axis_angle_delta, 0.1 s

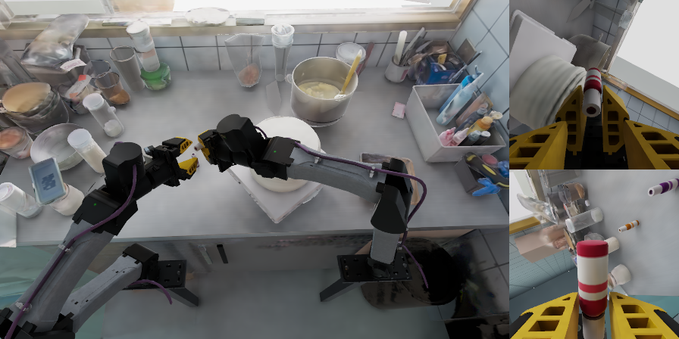R 274 152 282, 54 71 -45, -46 -19 -87, 19. L 236 183 301, 74 -60 -30, 48 16 86, 40. Camera -176 32 882, 52 -2 -85, -3 -100 0

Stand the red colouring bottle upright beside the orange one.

right position: 0.0 -0.1 0.1; rotation: 0.47 -0.88 -0.01 0.5; gripper: 0.4
left position: 0.0 0.1 0.0; rotation: 0.67 -0.15 0.72 0.3; gripper: 4.0
